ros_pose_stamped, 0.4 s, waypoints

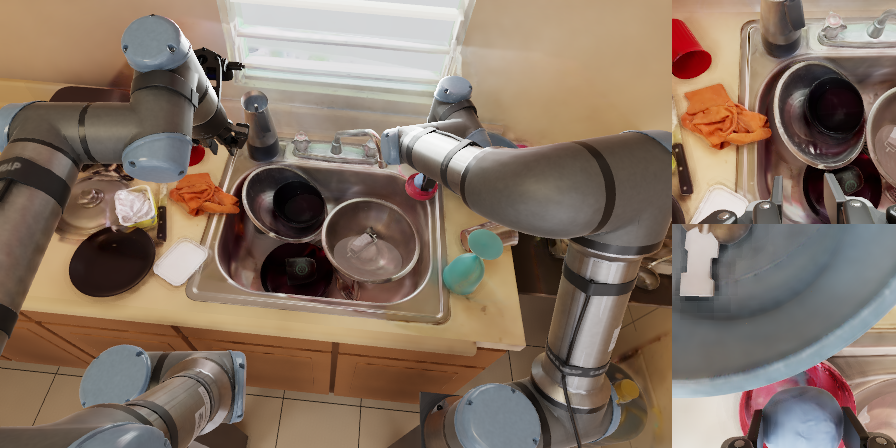R 633 -243 180, 0 0 -100, -100 0 0, 55. L 420 213 472, 34 0 -94, 1 -100 1, 31. Camera -125 -44 1070, 55 3 -83, 10 -100 3
right_pose: {position: {x: 0.6334, y: -0.2434, z: 0.1802}, orientation: {x: -0.708, y: 0.706, z: 0.000, w: 0.002}}
right_gripper: {position: 0.0548}
left_pose: {position: {x: 0.4199, y: 0.2126, z: 0.4716}, orientation: {x: 0.985, y: 0.007, z: 0.172, w: 0.002}}
left_gripper: {position: 0.0309}

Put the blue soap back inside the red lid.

right_pose: {position: {x: 0.6390, y: -0.2459, z: 0.1614}, orientation: {x: -0.711, y: 0.703, z: 0.001, w: 0.001}}
right_gripper: {position: 0.0148}
left_pose: {position: {x: 0.4199, y: 0.2126, z: 0.4715}, orientation: {x: 0.985, y: 0.007, z: 0.172, w: 0.002}}
left_gripper: {position: 0.0311}
